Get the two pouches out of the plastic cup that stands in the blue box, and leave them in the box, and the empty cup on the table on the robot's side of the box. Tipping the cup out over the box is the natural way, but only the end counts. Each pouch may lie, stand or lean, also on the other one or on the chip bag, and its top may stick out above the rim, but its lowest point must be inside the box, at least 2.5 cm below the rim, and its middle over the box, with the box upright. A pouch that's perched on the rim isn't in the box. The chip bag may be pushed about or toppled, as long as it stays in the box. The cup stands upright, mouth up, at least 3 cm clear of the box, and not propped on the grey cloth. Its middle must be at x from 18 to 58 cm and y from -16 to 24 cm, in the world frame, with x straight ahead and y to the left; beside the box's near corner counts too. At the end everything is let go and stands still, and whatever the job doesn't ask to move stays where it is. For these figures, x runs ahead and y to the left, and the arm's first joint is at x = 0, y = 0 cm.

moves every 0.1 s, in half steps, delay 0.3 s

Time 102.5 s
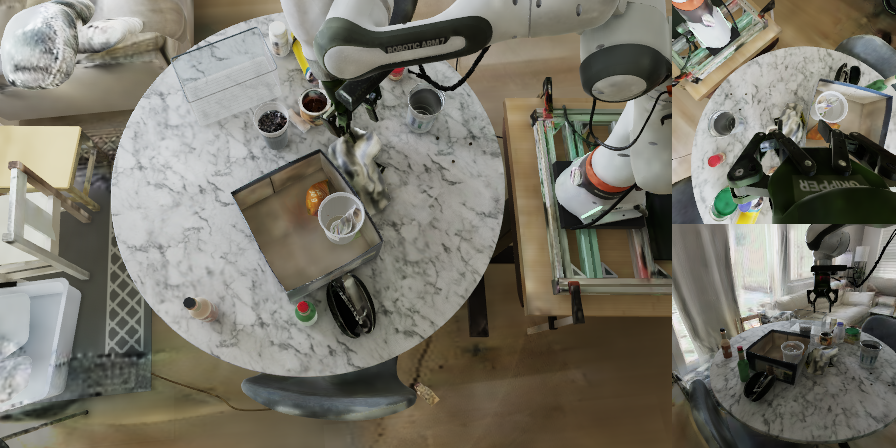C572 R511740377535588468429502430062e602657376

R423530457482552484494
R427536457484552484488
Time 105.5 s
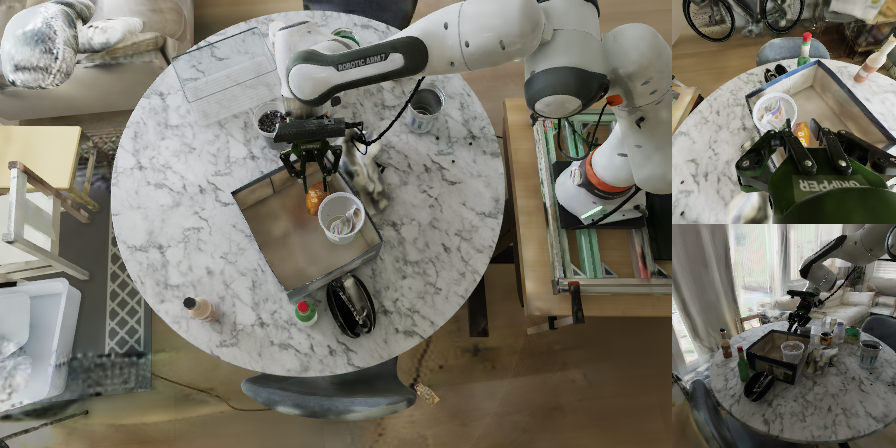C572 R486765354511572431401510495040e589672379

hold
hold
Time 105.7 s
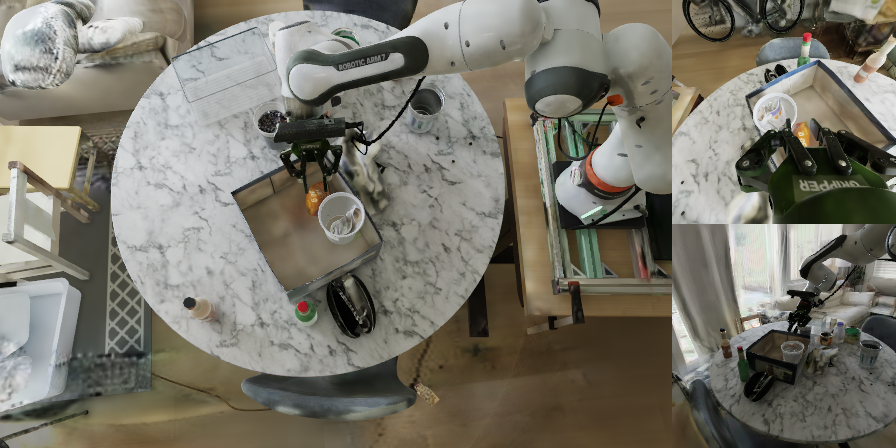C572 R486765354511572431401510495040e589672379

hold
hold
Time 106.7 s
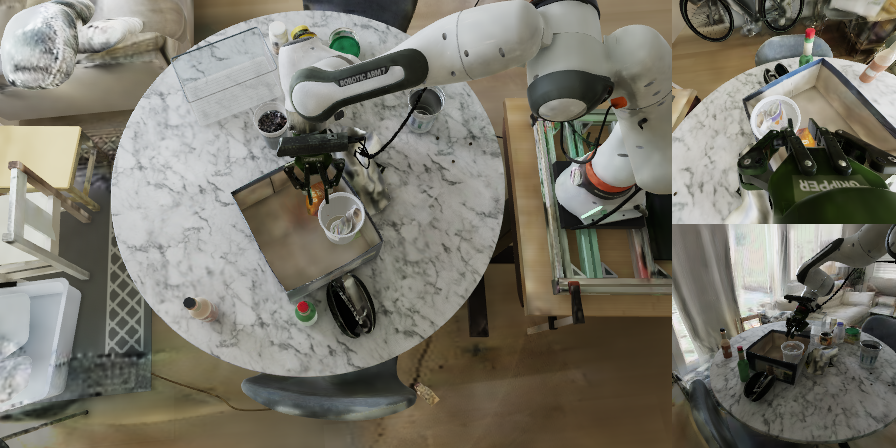C572 R488770348511572431401511496034e589672376

R498536480
R496528484
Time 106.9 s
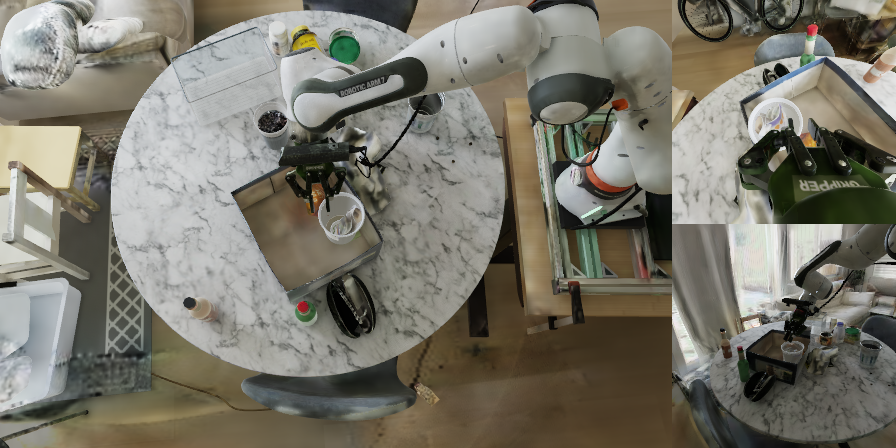C572 R489774343511572431401512496029e588672375

R494522488
R494516492498496504471
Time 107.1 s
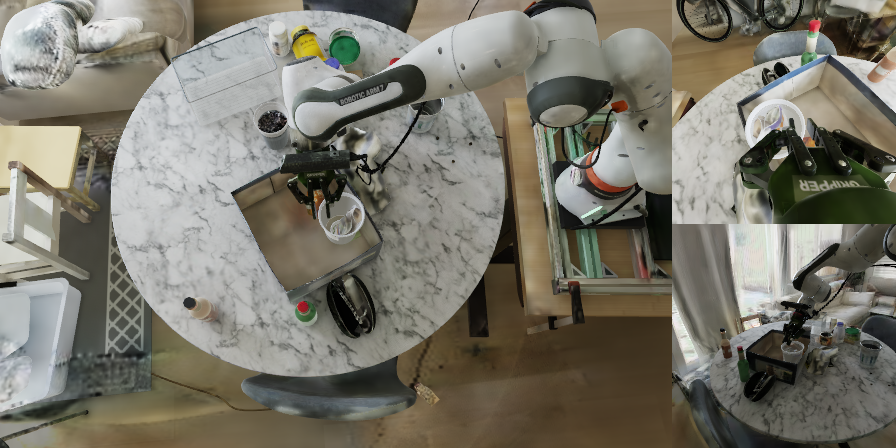C572 R489776342511572431401512497029e588673374

R492514496498496504471
R492512498498496504475
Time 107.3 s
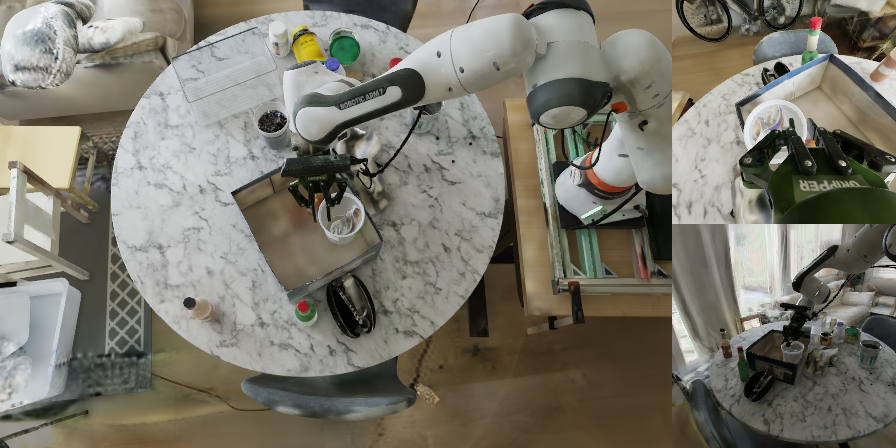C572 R489778341511572431401512497029e588673374

R492510500498496504484
R494510500498496504493
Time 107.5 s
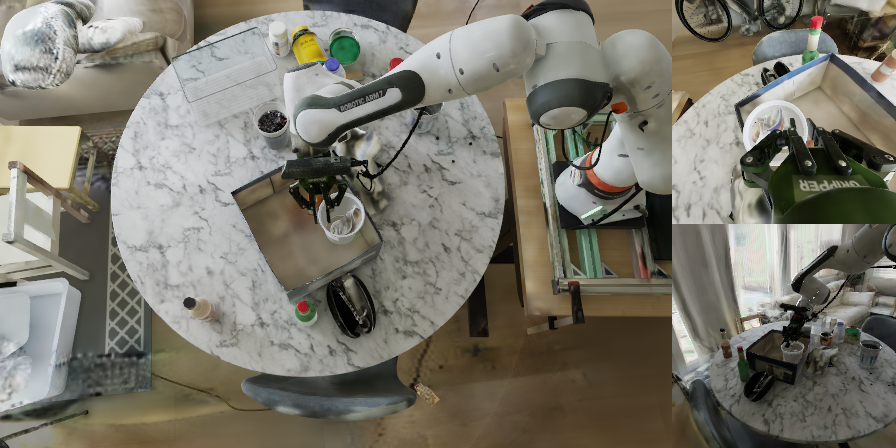C572 R490778340511572431401512497017e588673374

R494508500498496502494
R494508500498496502494
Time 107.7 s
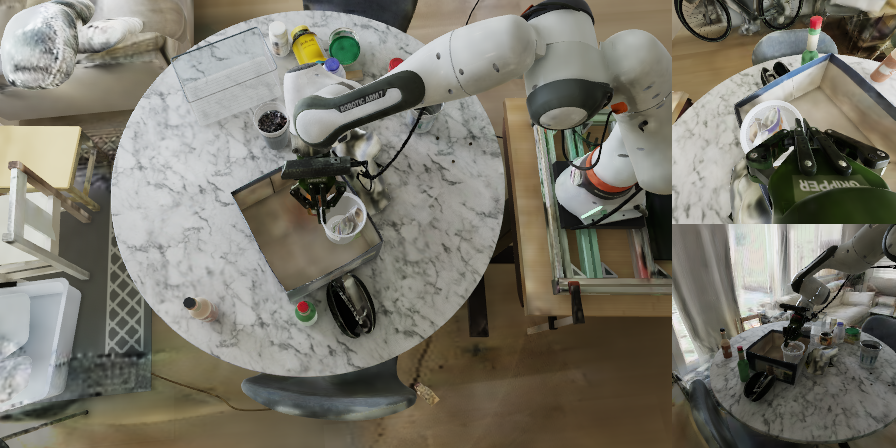C572 R489779340511572432401512497006e588673374

R494508500498496502494
R494508500
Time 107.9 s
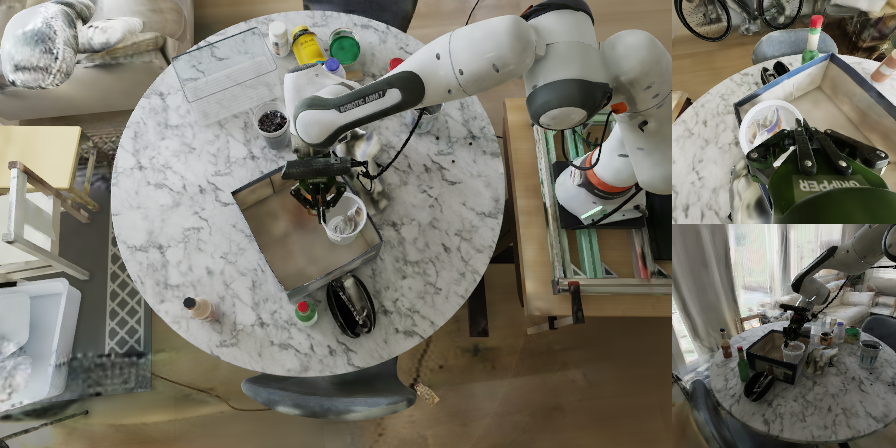C572 R489779340511572431401511496006e587673374

R494506500
R496506500
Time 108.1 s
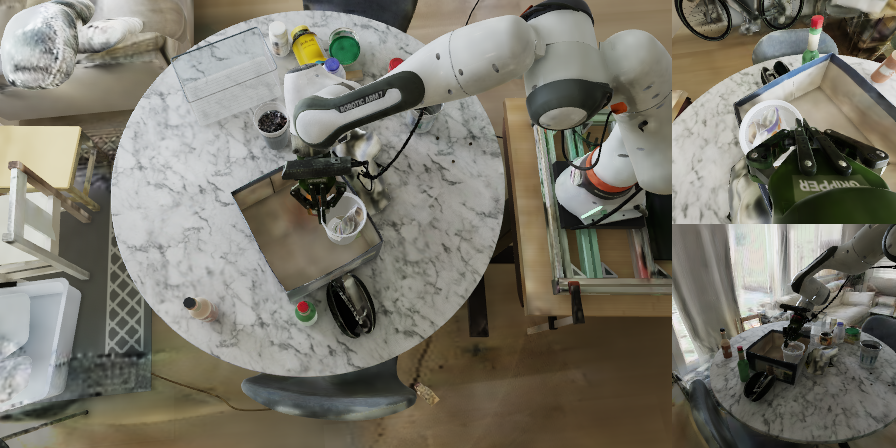C572 R489779340511572431401511496006e587673374

R498506500
R496478500
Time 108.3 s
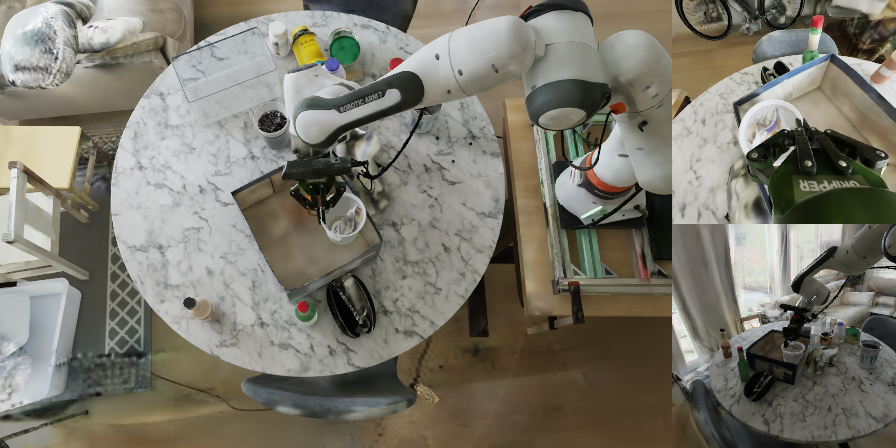C572 R489779340511572431401510495006e587673374

R494452500
R490406500
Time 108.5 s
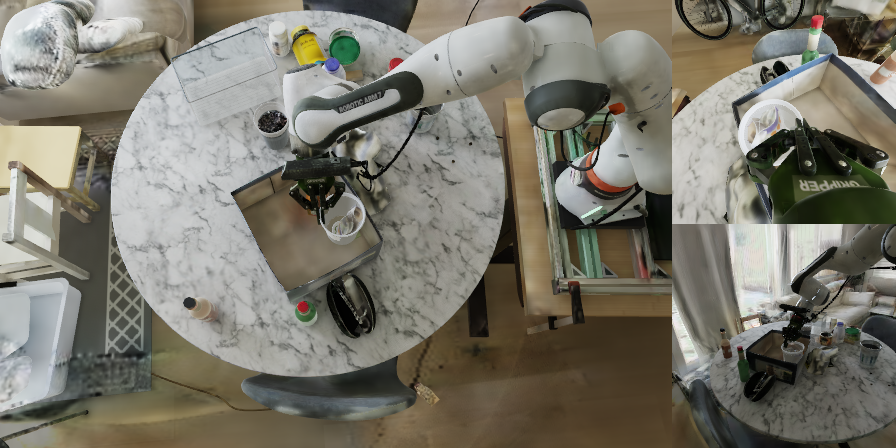C572 R489779340511572431401510495006e587674374

R490362500
R490326502
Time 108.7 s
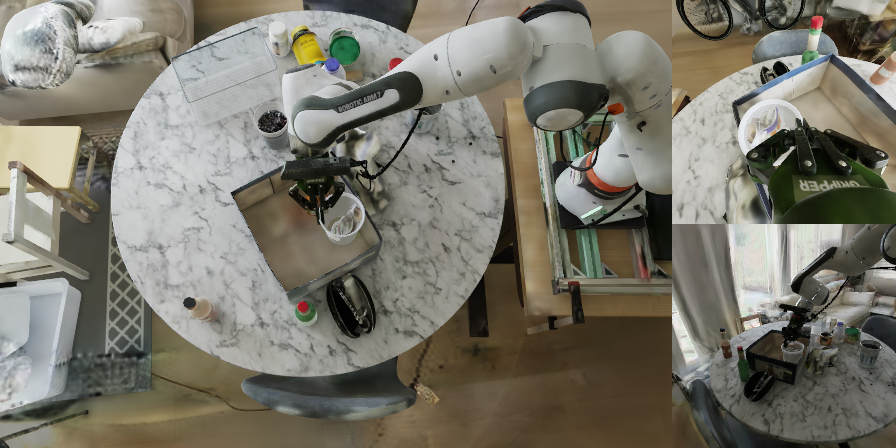C572 R488779340511572431401510495006e587674374

R500352506502504494494
R504346508504504494494
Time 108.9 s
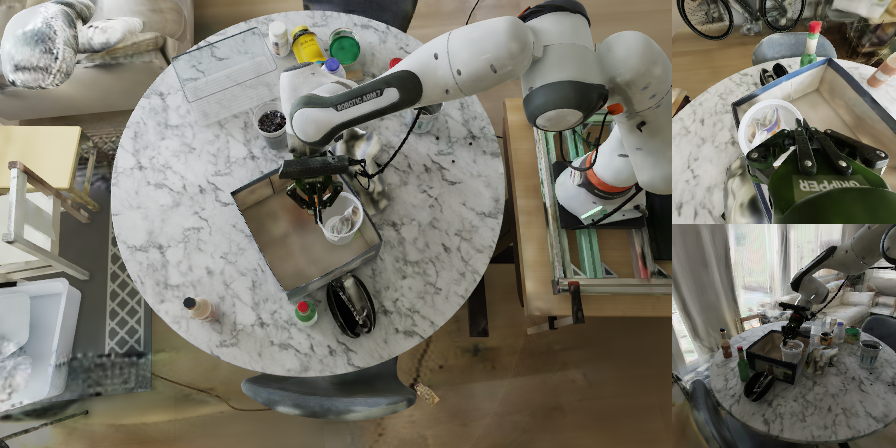C572 R486774339511571430401508493006e587674374

R514394512506504492494
R518428512506504492494
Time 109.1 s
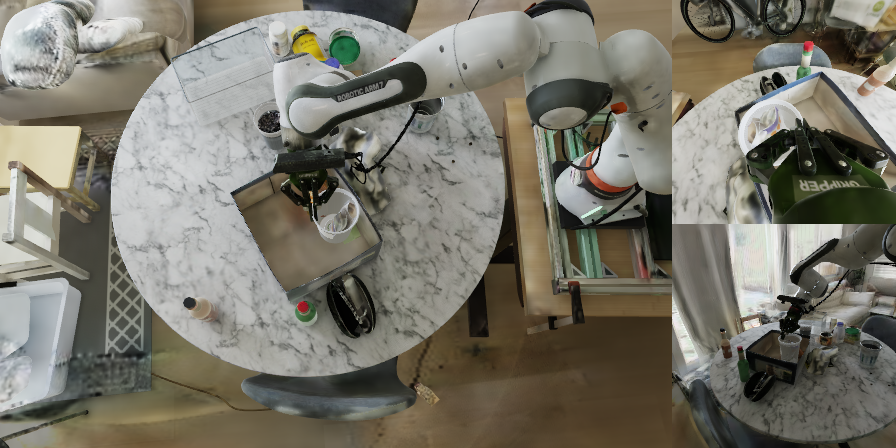C572 R484766338510570430401507493006e588672374

R520458514508502492494
R522472514508502492494
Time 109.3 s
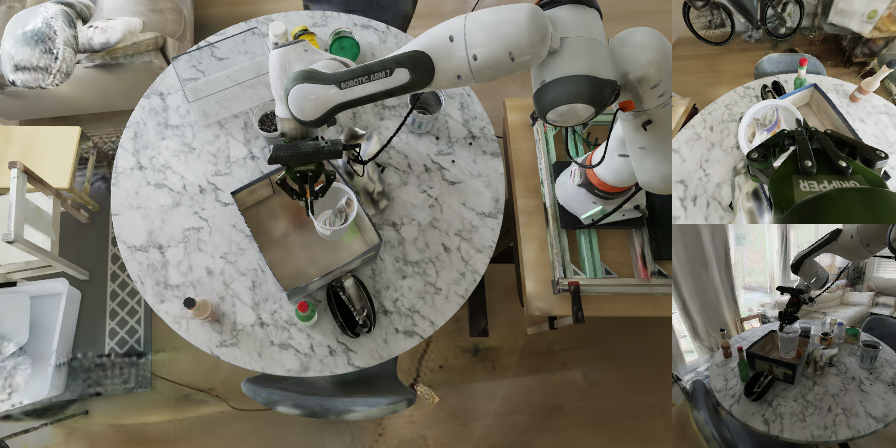C572 R483757338510570429400507493006e590670374

R522474514508502492494
R520474514506504492494
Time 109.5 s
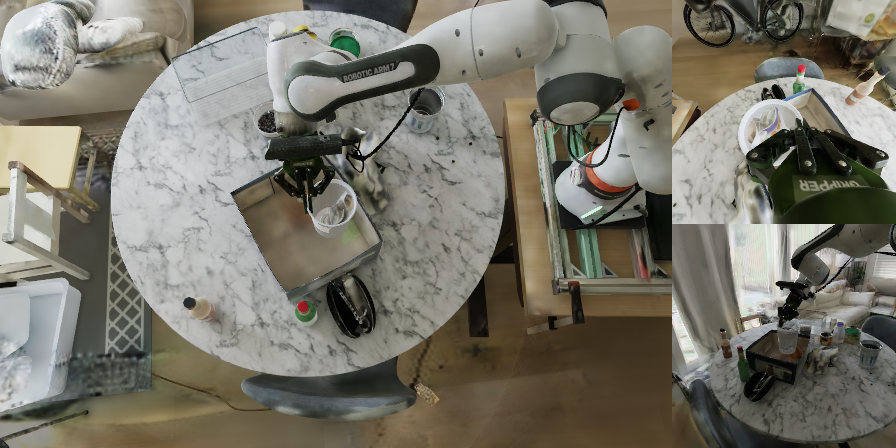C572 R483753338509570429400507493006e590669374

R516472512506504494494
R514476508
